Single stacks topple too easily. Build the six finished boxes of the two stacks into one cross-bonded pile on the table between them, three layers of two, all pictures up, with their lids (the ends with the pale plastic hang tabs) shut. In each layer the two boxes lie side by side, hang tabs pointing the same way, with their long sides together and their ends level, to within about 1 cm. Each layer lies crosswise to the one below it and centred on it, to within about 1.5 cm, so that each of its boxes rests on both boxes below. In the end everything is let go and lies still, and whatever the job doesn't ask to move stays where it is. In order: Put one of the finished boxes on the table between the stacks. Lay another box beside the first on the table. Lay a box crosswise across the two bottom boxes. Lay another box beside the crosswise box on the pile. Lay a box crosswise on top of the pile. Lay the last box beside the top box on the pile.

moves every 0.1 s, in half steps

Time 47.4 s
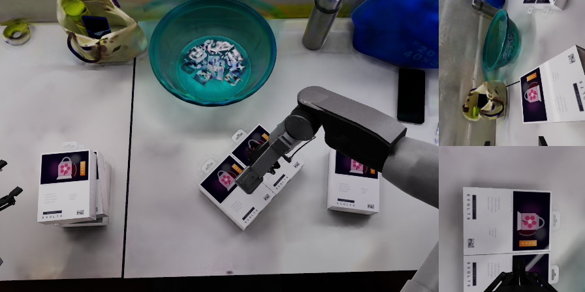C571 R525732313468594490428483568000e601636273 L395701300545545577505585447071e386641178

R433488509501512512500e480508514
R368478512497520524500e459520530
R320470511493528531500e437534542
R287460500486534535500e423544546
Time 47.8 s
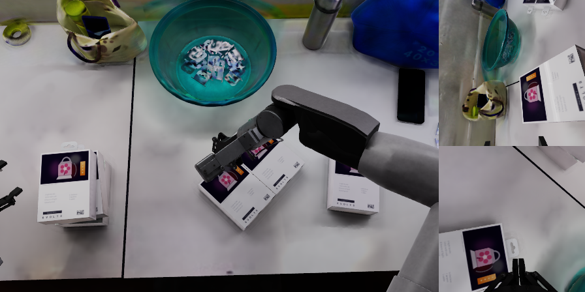C571 R496726317450587496447473581000e592641278 L395701300545545577505585447071e386641178

R274454484480536536500e411554543
R278450466472538535500e406560536
R302452451465536528500e405564526
R331458440463530522500e410562517
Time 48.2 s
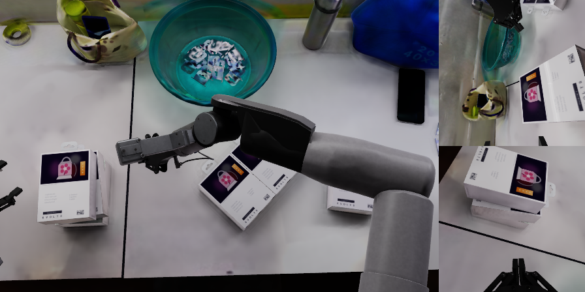C571 R458716313433574497475481595000e576650285 L395701300545545577505585447071e386641178

R364464437464524516500e421556508
R403474444469516509500e438544501
R442484462481510504500e462528500
R476496483494504501500e484512498
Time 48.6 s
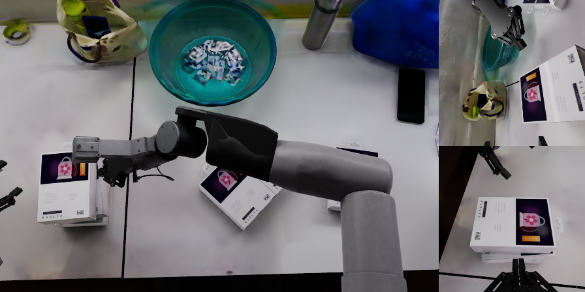C571 R437710302427567493490499599000e564658286 L395701300545545577505585447071e386641178

R495502493
R498504498
hold
hold
R498510498498500500540 L500512498500500500460
